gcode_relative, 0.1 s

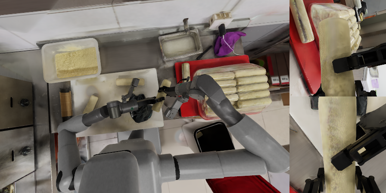R 322 -214 200, 8 40 -91, 43 81 39, 44. L 294 -193 197, 15 -95 -29, -21 -32 92, 43. Camera 246 -100 952, 9 -1 -100, -11 -99 0

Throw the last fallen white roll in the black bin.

T1 G91 G1 X0.0 Y0.0 Z0.0 A0.0 B0.0 C0.0 S41.0
T2 G91 G1 X0.0 Y0.0 Z0.0 A0.0 B0.0 C0.0 S72.4
